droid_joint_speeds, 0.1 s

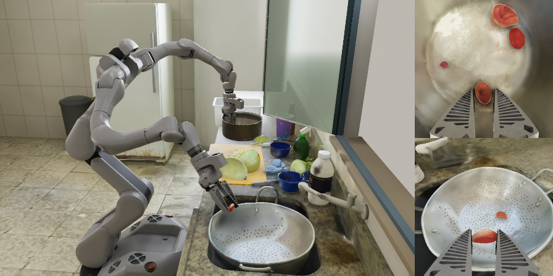R joints -50 -54 15 -101 97 -58 -55, 562 -555 199, 57 -29 -77, -45 -89 0, 53. L joints -66 55 141 -81 -81 57 -27, 514 419 178, 6 -3 -100, -51 -86 0, 44. Camera 604 -1763 920, -10 93 -34, 99 11 0

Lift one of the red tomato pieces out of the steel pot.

[0.00, 0.00, 0.00, 0.00, 0.00, 0.00, 0.00, 0.56, 0.00, 0.01, -0.01, -0.01, 0.00, 0.00, 0.01, 0.62]
